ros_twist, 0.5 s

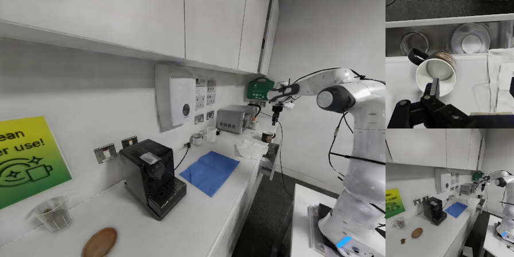R 514 396 206, 8 -6 -100, -100 3 -8, 88. Camera -706 290 544, 71 61 -36, 65 -76 0

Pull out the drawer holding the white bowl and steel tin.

twist: {linear: {x: 0.118, y: -0.020, z: 0.000}, angular: {x: 0.14, y: -0.03, z: 0.05}}
gripper: {position: 0.088}
